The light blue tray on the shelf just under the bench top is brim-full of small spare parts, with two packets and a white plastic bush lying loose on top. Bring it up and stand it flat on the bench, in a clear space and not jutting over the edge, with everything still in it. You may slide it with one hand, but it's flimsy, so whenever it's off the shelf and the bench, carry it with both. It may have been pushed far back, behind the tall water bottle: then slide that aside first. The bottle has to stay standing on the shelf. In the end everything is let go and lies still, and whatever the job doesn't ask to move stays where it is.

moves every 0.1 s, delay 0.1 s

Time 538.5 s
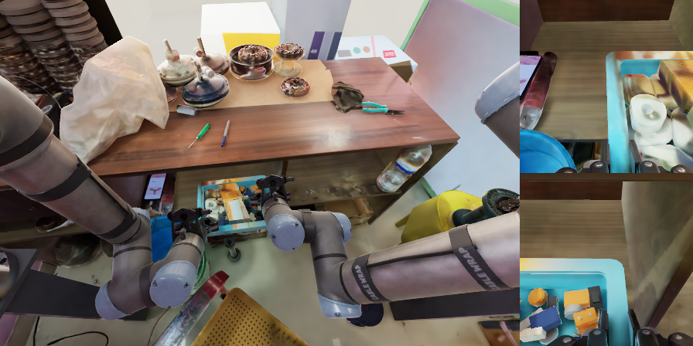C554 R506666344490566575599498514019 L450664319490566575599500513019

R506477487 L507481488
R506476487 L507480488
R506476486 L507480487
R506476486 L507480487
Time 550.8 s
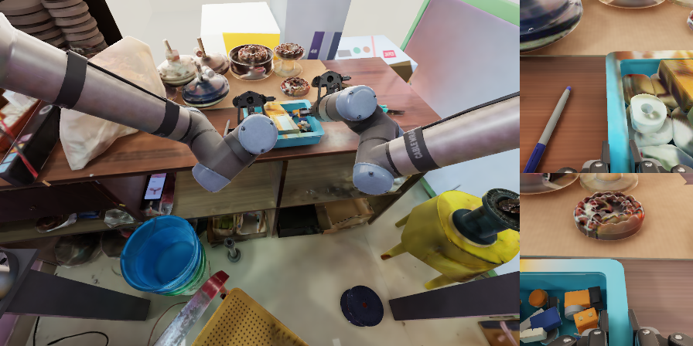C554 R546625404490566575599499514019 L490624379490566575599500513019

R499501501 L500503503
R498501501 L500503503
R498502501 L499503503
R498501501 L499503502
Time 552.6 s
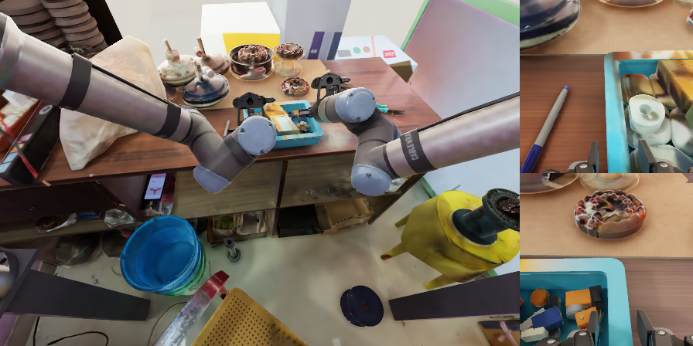C554 R546626405490565575599500514038 L491625380491566575599500512038

R500483495500500500510 L500484495500500500509
R501481494500501500509 L501481493500500500509
R501478493500501500509 L502478491500500500509
R502476492500500500509 L502476490500500500509
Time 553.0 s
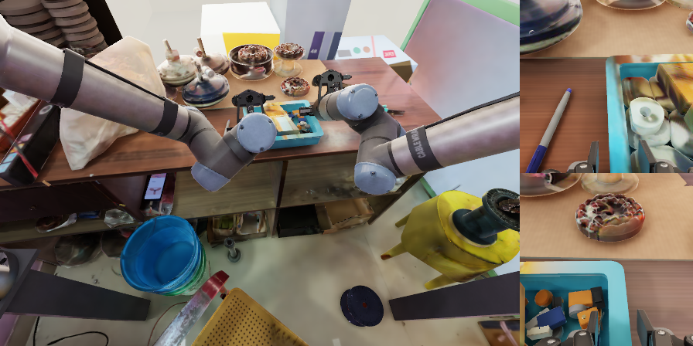C554 R546623403490566575599499514043 L490622378491566575599500512047

R502475491500500500505 L502475490
R501478492 L502478491
R501478491500500501529 L502478490500500500530
R501478490500500501529 L502478488500500500530
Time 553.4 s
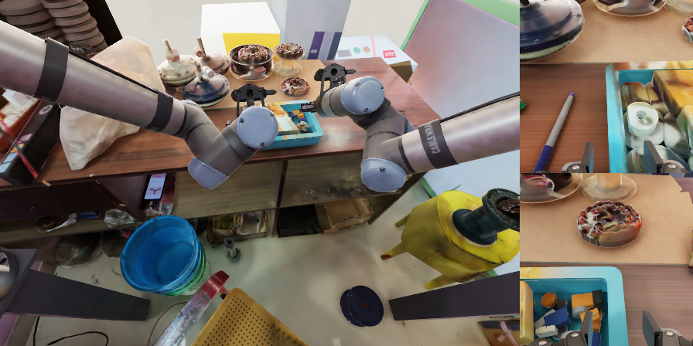C554 R546618401490566575599499514048 L491617376490566575599500512048

R502478489500500501529 L502478487500500500530
R502477488500500500529 L503477486500500500529
R502477487500500500522 L503477485500500500514
R502479488500500500509 L503478486
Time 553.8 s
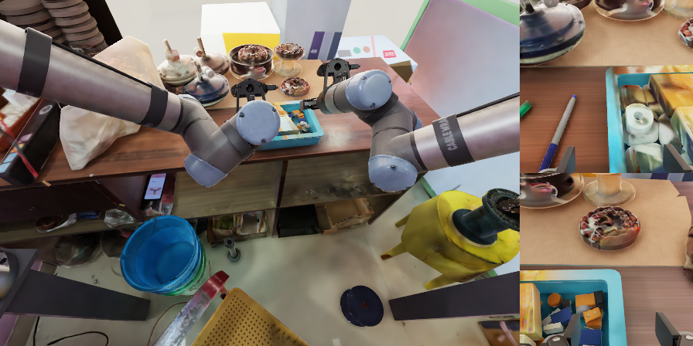C554 R546613399490566575599500514073 L491613374490566574599501512078

R502479488500500500510 L502478486501500500510
R502479487500500500511 L502478486501500500510
R502483490500500500511 L502483489501500500510
R501487493500500500510 L501487492500500500510
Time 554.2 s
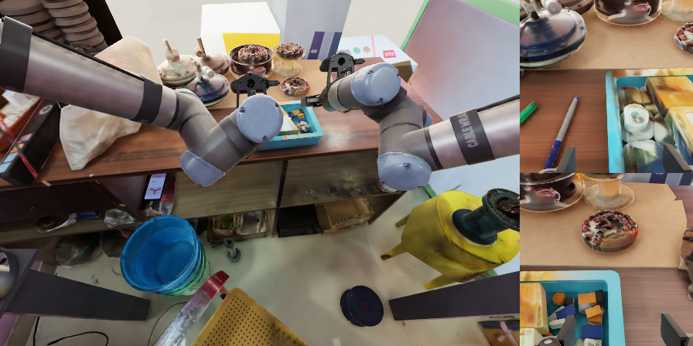C554 R547609396490566574599500514079 L491608371490566575599501512082

R501492496501500500506 L501492495
R500495499 L501494497
R500496500 L501496498
R500497500 L501497498
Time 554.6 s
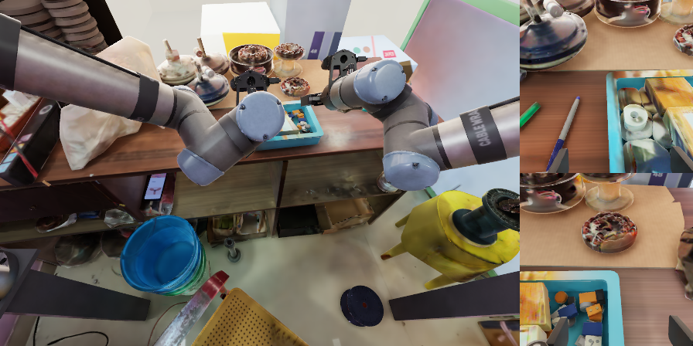C554 R547607394490566575599500514087 L491606370490566575599501512088

R500497500 L501497499
R500498500 L501498499
hold
hold
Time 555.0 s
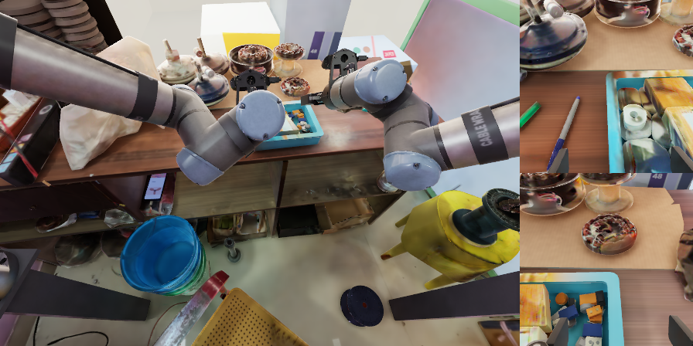C554 R547606394490565575599500514087 L492606369490566575599501512088

hold
hold
hold
hold
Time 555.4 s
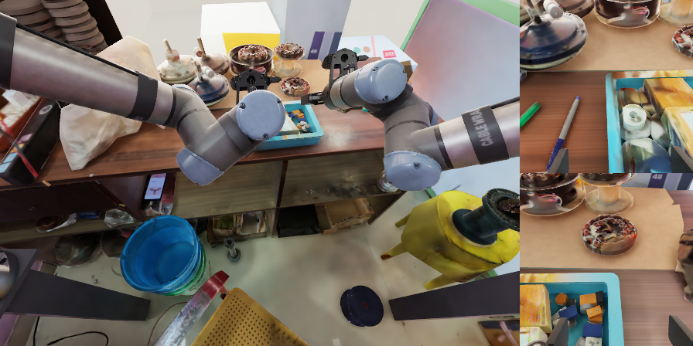C554 R547606394490565575599500514087 L492606369490566575599501512088

hold
hold
hold
hold
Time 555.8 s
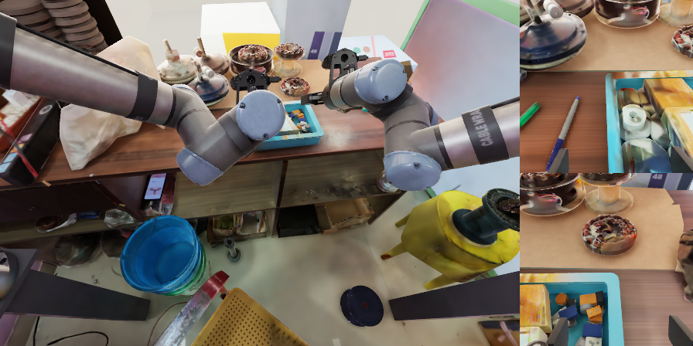C554 R547606394490565575599500514087 L492605369490566575599501512088

hold
hold
hold
hold
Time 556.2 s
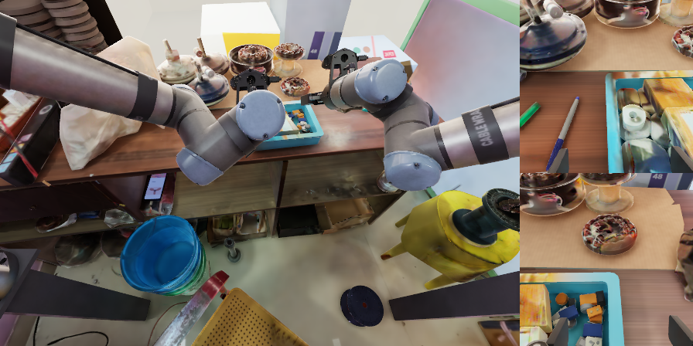C554 R547606394490565575599500514087 L492605369490566575599501512088

done
